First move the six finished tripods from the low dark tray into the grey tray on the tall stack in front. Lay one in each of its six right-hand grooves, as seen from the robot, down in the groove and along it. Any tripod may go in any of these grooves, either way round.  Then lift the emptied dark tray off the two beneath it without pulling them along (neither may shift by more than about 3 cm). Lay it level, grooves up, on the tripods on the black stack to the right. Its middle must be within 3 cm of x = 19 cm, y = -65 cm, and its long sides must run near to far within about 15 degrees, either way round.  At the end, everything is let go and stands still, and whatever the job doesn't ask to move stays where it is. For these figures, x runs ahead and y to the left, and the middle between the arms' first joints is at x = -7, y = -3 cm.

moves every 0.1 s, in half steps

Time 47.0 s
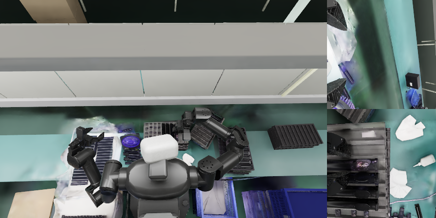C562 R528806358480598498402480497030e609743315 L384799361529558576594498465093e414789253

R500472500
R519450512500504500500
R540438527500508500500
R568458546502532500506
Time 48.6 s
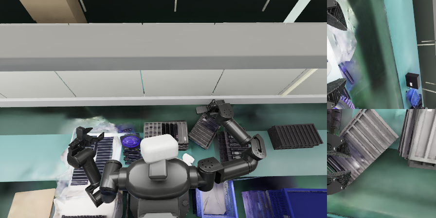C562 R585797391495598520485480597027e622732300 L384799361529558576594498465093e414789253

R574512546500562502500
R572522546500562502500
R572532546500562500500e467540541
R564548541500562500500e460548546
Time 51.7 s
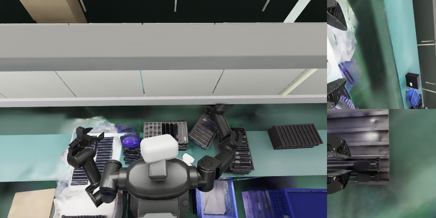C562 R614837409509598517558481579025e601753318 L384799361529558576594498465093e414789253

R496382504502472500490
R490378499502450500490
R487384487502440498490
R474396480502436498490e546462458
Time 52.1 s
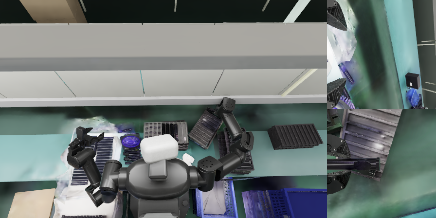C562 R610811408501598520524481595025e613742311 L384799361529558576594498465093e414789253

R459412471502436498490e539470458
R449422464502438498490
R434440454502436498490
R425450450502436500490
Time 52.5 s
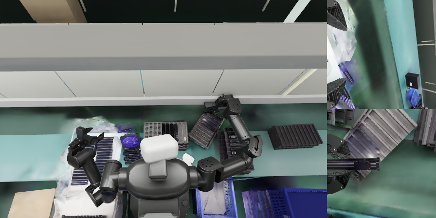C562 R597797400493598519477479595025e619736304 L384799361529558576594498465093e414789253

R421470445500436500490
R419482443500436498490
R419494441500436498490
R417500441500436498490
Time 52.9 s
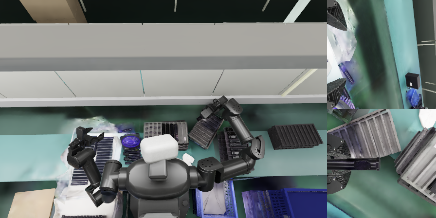C562 R581793390486598515440479577025e621734301 L384799361529558576594498465093e414789253

R417504441500436498490
R413504443500434500490
R413502443500434500490
R413502445500436498490
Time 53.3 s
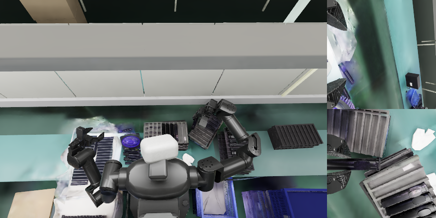C562 R562795376481598506408480535025e618737305 L384799361529558576594498465093e414789253

R409502444502436500490
R404502440502436500490
R404506438500458498490
R400510438500478500490
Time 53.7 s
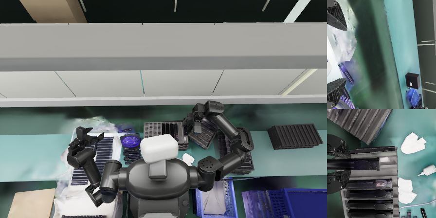C562 R542795364480598499402480501025e612741312 L384799361529558576594498465093e414789253

R436524455500490500490e495502507
R468536475e500498502
R497524492
R500506496
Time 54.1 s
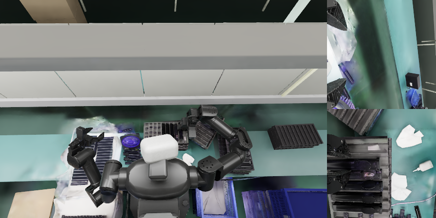C562 R535800359480598498402480498025e612742313 L384799361529558576594498465093e414789253

hold
hold
R502514500
R504528500
R504532498
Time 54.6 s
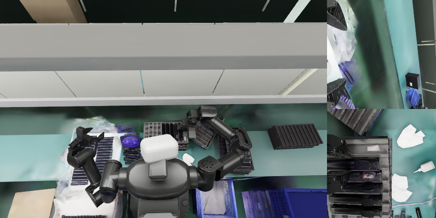C562 R536803360480598499402480498025e612742312 L384799361529558576594498465093e414789253

R502526498
R500518498
R500514498
R500508500500500500514e502492502
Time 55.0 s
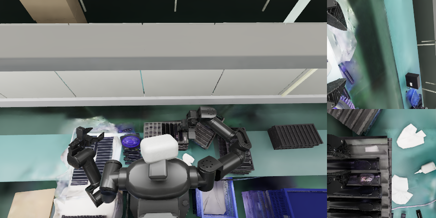C562 R536807359480598498402480498025e611743312 L384799361529558576594498465093e414789253

R500504500500500500505e502490502
hold
hold
hold
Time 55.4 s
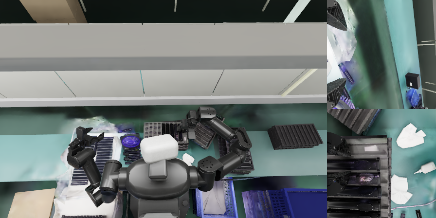C562 R536807359480598498402480498030e612742312 L384799361529558576594498465093e414789253

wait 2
R500484500
R500470500
R519450514500502500500
R541438529502506500500
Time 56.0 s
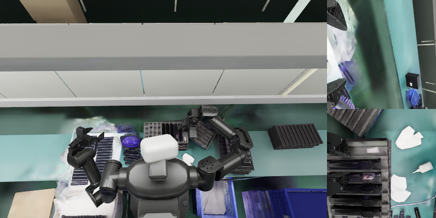C562 R538800360480598498402480499030e613740311 L384799361529558576594498465093e414789253

R568458548502532500506
R583484557502554500506
R587500555500562500505
R583500551498562500500
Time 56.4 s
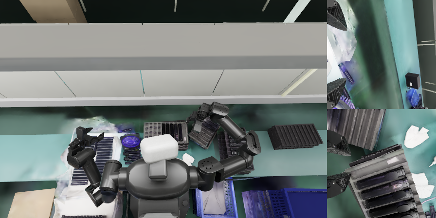C562 R554796372481598506408480535035e619734305 L384799361529558576594498465093e414789253

R581500549498562500500
R580500547500562500500
R578500547500562500491
R576500546500562502491
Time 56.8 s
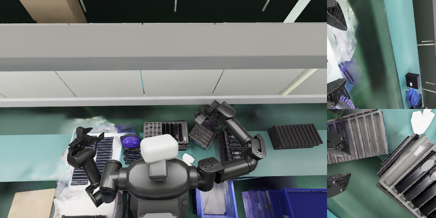C562 R571796383485598514434480573031e622731299 L384799361529558576594498465093e414789253

R576500548500562502493
R580502547498562500500
R576502548498562502500
R574502548500562502500
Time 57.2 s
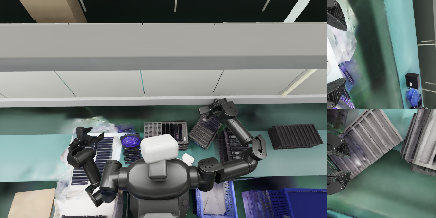C562 R588796393493598519475480595027e622732300 L384799361529558576594498465093e414789253

R573506550500560500500
R571510552500560500500e477532534
R569524550500562502500e469538541
R566536546500562504500
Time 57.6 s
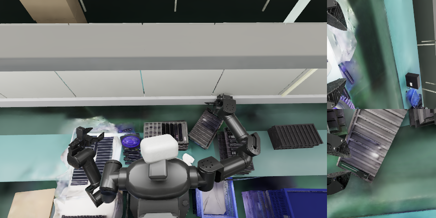C562 R604800403502598521520479596027e617737307 L384799361529558576594498465093e414789253

R562552541498562502500
R556560541498562502500
R546588538498544502500
R545610536500528502500
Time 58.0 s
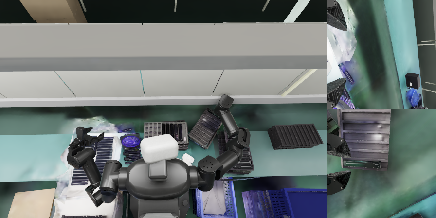C562 R615811411509598520552479583027e608743316 L384799361529558576594498465093e414789253

R532618519498516502500
R517616507496506502500
R504586502
R502560498
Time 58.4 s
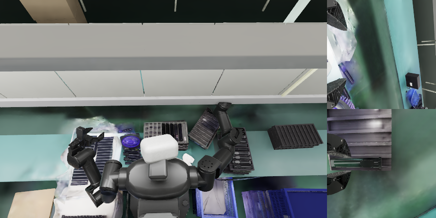C562 R620834415509598518557480580027e598750322 L384799361529558576594498465093e414789253

R500528500e482516506
R496510498e492512499
R494504499
R496504496
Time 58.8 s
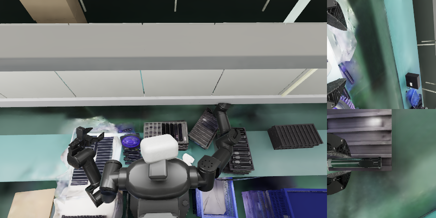C562 R620835415509598518557480579027e596751323 L384799361529558576594498465093e414789253

R496504496
R496504498
hold
hold
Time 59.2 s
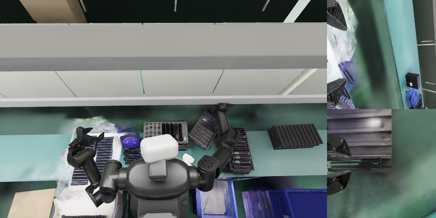C562 R620836415509598518557480579027e596752323 L384799361529558576594498465093e414789253

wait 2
R500514502
R500530504
R500532504
R502526504
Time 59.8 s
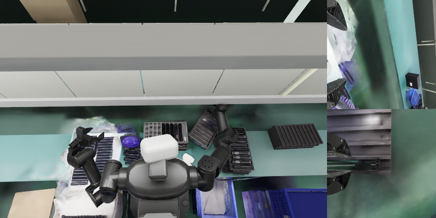C562 R620841415509598518557480580027e593752325 L384799361529558576594498465093e414789253

R503518506
R502512504
R500506502500500500487
R500502502502500498487
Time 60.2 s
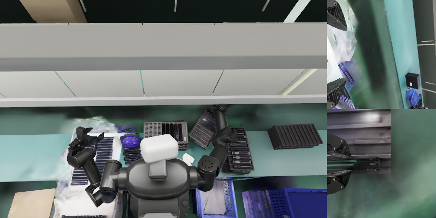C562 R620843416509598518558480579025e590752327 L384799361529558576594498465093e414789253

R500502500502500498490
R500502500500500500490
R500502500500500500490
R500486500
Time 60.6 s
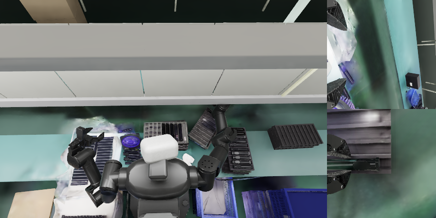C562 R620843416509598518558480579025e591752326 L384799361529558576594498465093e414789253

R500472500
R502434502
R502406500500496500490
R498384502502472500490
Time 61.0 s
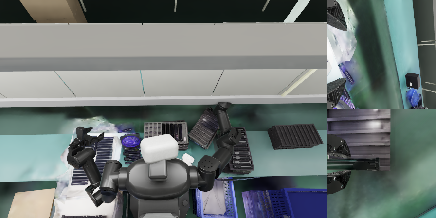C562 R619832415508598517557481580025e597750323 L384799361529558576594498465093e414789253

R492376499502450498490
R487384487502440498490
R474394480502436498490
R461410467502436498490e546474454
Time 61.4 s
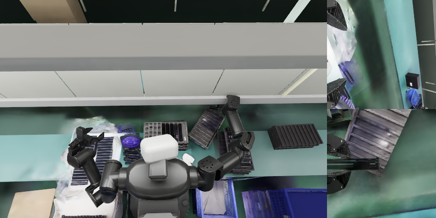C562 R613806412500598520512480597025e611741313 L384799361529558576594498465093e414789253

R449418462502436500490e539478458
R438440451502436500490
R431452444502438498490
R424472438500436498490
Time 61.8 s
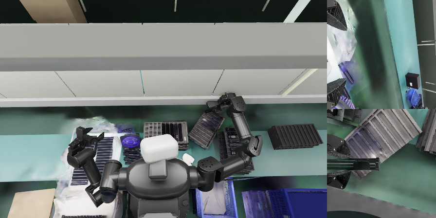C562 R601795403492598519472480594025e618737306 L384799361529558576594498465093e414789253

R420484439500434500490
R422496437500436500490
R420502435500436498490
R418504435500436498490
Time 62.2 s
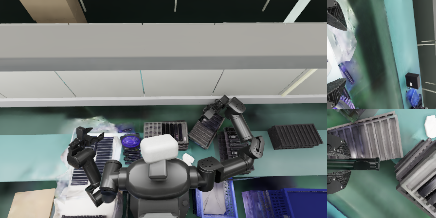C562 R582794388484598512426480565025e619735303 L384799361529558576594498465093e414789253

R418502437500436500490
R416504437500436500490
R414502439500436500490
R412502437500436500490
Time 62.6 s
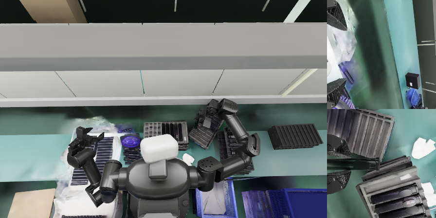C562 R564795374480598503405480524025e617738306 L384799361529558576594498465093e414789253

R410502436500436500490
R406506434500458500490
R404510434502480500490e498498504
R438524451502490500490e504494498
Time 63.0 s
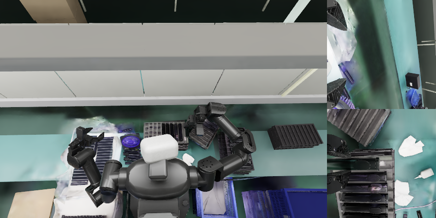C562 R546797361480598499402480498025e615740309 L384799361529558576594498465093e414789253

R476536474
R495524492
R498508496
hold
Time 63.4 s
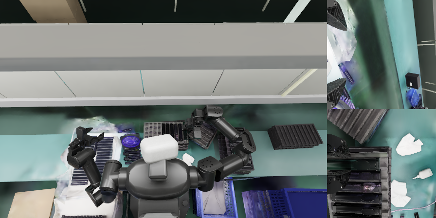C562 R544800359481598499402481497025e615740308 L384799361529558576594498465093e414789253

hold
R502512500
R502526500
R502528498
R502524498
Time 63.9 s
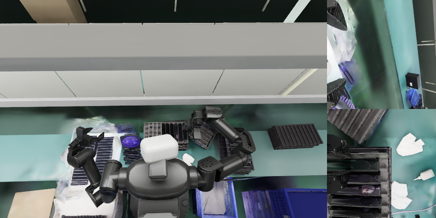C562 R544805359481598499402480497025e615741308 L384799361529558576594498465093e414789253

R500518498
R500514498
R500508500498500500514
R500504500498500500505
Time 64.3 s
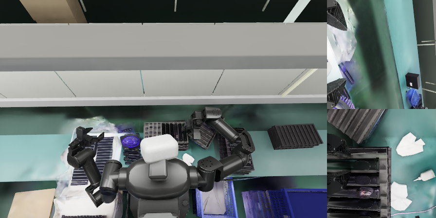C562 R544807359480598499402480497029e615742308 L384799361529558576594498465093e414789253

hold
hold
hold
hold
R502484502
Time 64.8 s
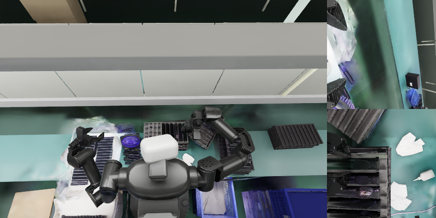C562 R544807359480598498402480497030e615742308 L384799361529558576594498465093e414789253

R500470502
R519450512500512500500
R538438523500522498500e521456488
R557458533498542496540e528456473
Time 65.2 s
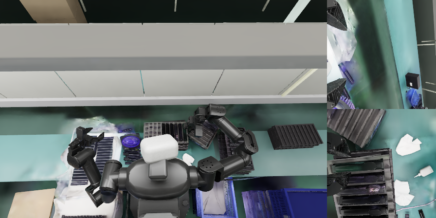C562 R549797362481598499402481510034e617737306 L384799361529558576594498465093e414789253

R563484535496558496540
R565498530494564497540
R561500529492562497523
R561500529492562497511
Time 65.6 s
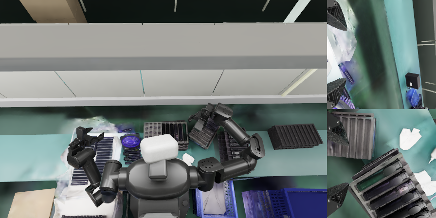C562 R560796368483599502414484549076e621732300 L384799361529558576594498465093e414789253

R561500529494562497500
R561504529494562497500
R561506529494562499500
R559512529494562499500
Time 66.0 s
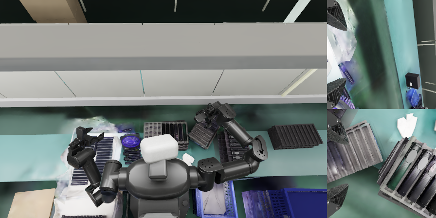C562 R575797375487599504451490587080e623730297 L384799361529558576594498465093e414789253

R561516531494564497500
R557526529492562497500
R553532528492562497500
R548542524492562497500
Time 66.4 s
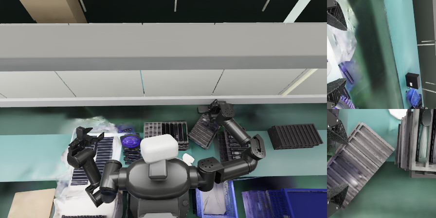C562 R587802382491600504496496600080e621733300 L384799361529558576594498465093e414789253

R544546522494562497500
R538554519494562497500
R532560517492562497500
R525574514492558497500e461552538
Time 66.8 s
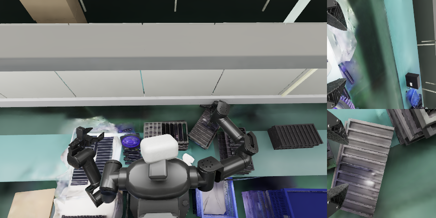C562 R594812385495600502537500593080e617738306 L384799361529558576594498465093e414789253

R523582514494554497500
R515600507496532500500
R510608505498510500500
R506588495
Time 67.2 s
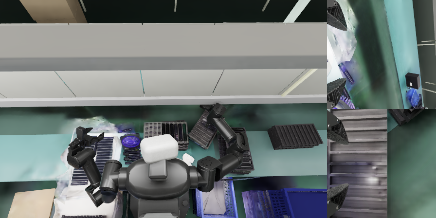C562 R597833388496600500558502582080e609749310 L384799361529558576594498465093e414789253

R501560494
R502526500
R500508498
hold
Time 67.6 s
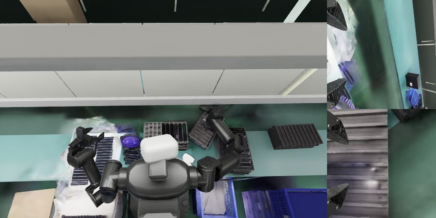C562 R597838387496600500558502581080e607753310 L384799361529558576594498465093e414789253

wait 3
R502518502
R502536502
R500542496
R500536496
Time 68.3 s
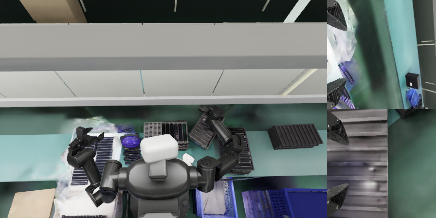C562 R597844388496600500558502581080e606755311 L384799361529558576594498465093e414789253

R500524498
R500516500
R500508500502500500478
R500504500500500500478
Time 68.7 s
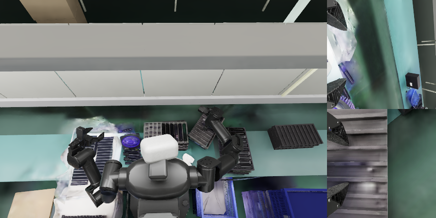C562 R597847388496600501558502581072e605756311 L384799361529558576594498465093e414789253

R502500498500500500483
R502500500500500500490
R502500500500500500490
R502500500500500500490
R502488502
R503476506
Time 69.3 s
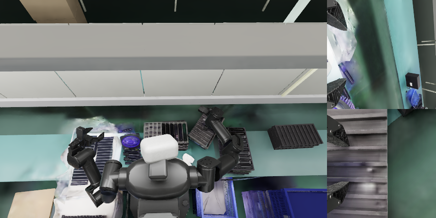C562 R597846387496600500558502581069e605755311 L384799361529558576594498465093e414789253

R501450516
R500430522
R502396524
R504372518
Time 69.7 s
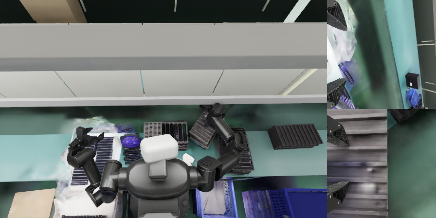C562 R597830390495600499558503581069e609749311 L384799361529558576594498465093e414789253

R522366498
R538372477504496498490
R569416440502482496490
R585454416502468496490
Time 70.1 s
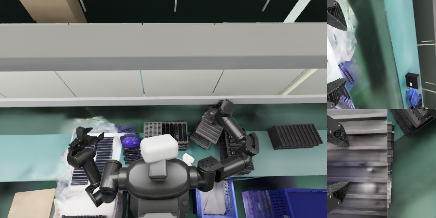C562 R607809382496600501550501587069e619736302 L384799361529558576594498465093e414789253

R599488397500466496490
R597500397500464496490
R601506391500464496490
R601506391500464496490
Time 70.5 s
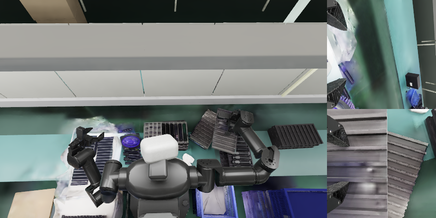C562 R626808362497600502523499597069e628718280 L384799361529558576594498465093e414789253

R604506386497466494490
R604508386495468494490
R595520397496480496490e489432471
R588530410498492496490e491454487
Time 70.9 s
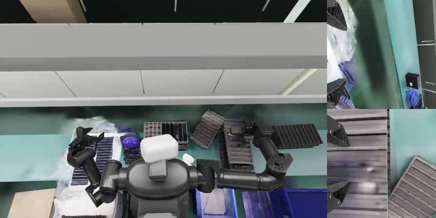C562 R642810345499600502504498600069e628702270 L384799361529558576594498465093e414789253

R553538441
R525544470
R501528492
R499510494
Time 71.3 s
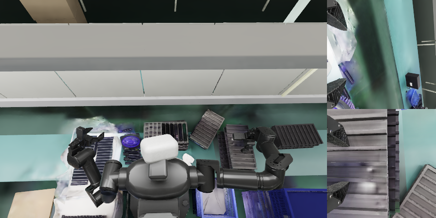C562 R649817337500600500503500600069e627702270 L384799361529558576594498465093e414789253

hold
hold
R502504502
R502508502
R500512500
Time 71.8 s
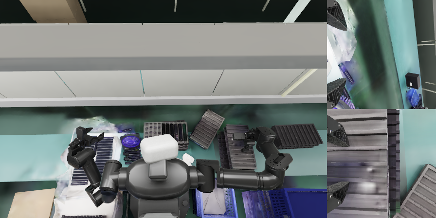C562 R650818337500600500503500600069e628703271 L384799361529558576594498465093e414789253

R498510498
R500510498
R500510500
R500512500
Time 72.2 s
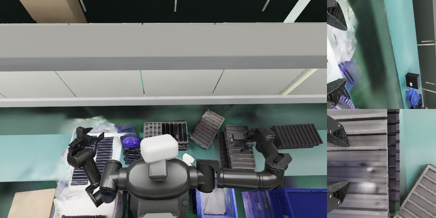C562 R650819337500600500503500600069e628703271 L384799361529558576594498465093e414789253

R500510498
R500510498
R500512498
R500512500
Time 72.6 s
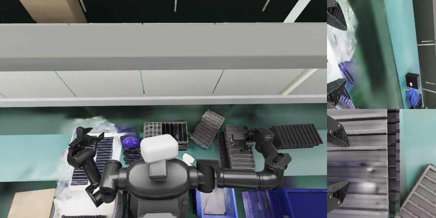C562 R649821337500600500503500600069e628704271 L384799361529558576594498465093e414789253

R500500500
hold
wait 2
R500500500500500500514
R500500500500500500513
